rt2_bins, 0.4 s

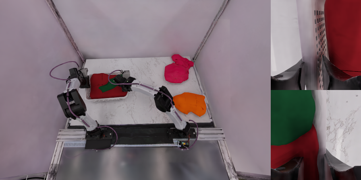R 354 103 85, 60 6 -79, 9 -100 -1, 22. L 378 436 90, 53 -2 -85, 0 -100 2, 22. Camera -166 11 972, 49 2 -87, 0 -100 -3

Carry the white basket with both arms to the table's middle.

0 128 126 155 126 128 131 255 128 126 156 129 128 130 255
